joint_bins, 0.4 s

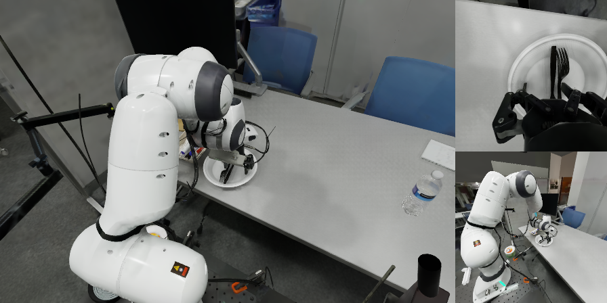R joints 12 35 1 -122 -2 156 8, 547 124 9, -2 0 -100, -11 99 0, 88. Camera -69 -267 866, 58 40 -71, 50 -86 -8

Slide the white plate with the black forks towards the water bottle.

112 127 128 126 129 129 111 255
